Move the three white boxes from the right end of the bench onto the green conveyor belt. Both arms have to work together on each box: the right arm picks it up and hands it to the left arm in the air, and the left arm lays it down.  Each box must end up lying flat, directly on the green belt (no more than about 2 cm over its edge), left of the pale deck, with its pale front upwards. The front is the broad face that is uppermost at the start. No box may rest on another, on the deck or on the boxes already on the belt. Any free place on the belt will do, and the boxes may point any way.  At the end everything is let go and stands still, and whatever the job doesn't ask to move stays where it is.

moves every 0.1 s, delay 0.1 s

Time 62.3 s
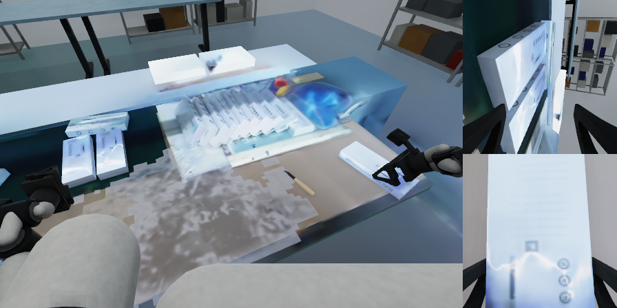C546 R621644369468583546584502554090e612572266 L378626354470530591491405528063e438602240

R500497502 L499495497e510504504
R500498502 L501498498e511504506
R500498502
L500502499
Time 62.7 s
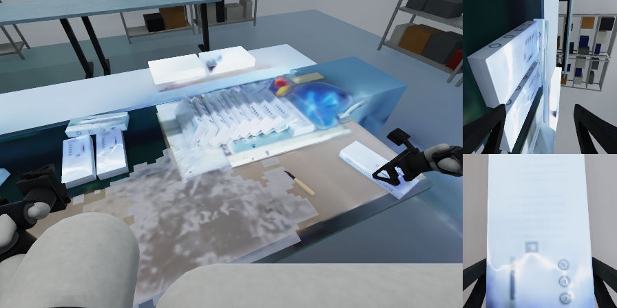C546 R621644369468583546584502554090e612572267 L378623353472527592493404526063e440603240

L500502499
L500502499
L500502499
hold
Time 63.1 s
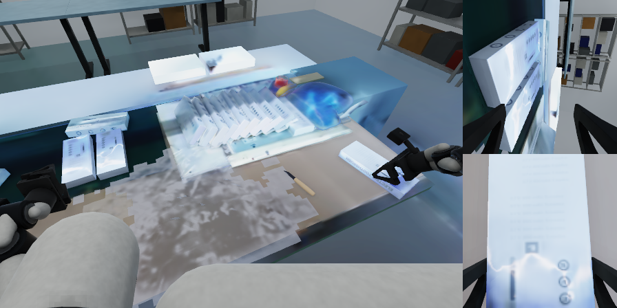C546 R621644370468583546584502554090e612572267 L378624353471527592493404526063e440603240

hold
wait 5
R499500501501499500500 L509493501502504500500
R498503502 L518487502503508501500
R498503501501499499500 L527481504504513502500
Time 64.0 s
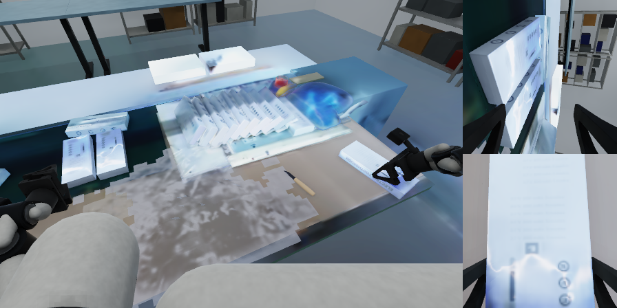C546 R621645370468582547584501555090e612572267 L382623353476527593494404526063e440603240

R497502501 L532478505505515502500e504501497
L522482504505510502500e506502501
R499500501500499500481 L522485503505510502500
R499500501500500500481 L531484505506515503500
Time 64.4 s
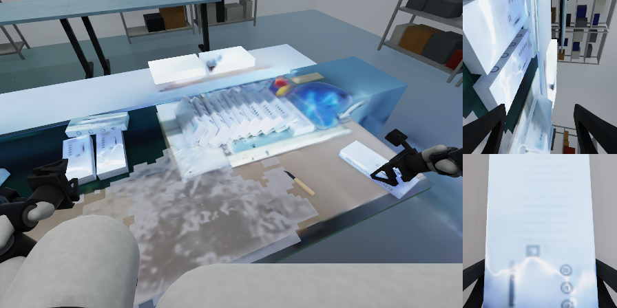C546 R621645370468582546583501556088e611573267 L392618354492522597500402522063e441604238

R499500500500500500483 L522486504505511502500
R498489500500500500483 L522487503504510501500e501499502
R496479500501499500483 L532486504505515502500e501500504
R490468501502497499490 L531485505506514502500
